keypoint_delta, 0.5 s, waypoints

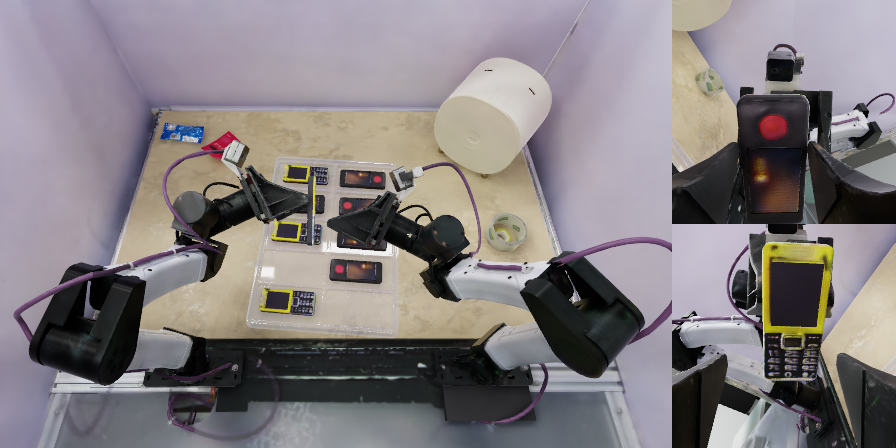R 3 602 338, -89 -22 39, 0 87 50, 87. L -59 591 381, 90 -18 40, 2 -89 -46, 55. Camera 859, 0 88 48, 100 -1 0

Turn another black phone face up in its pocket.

R499501502502501507504502505 L499494499495503509497478499
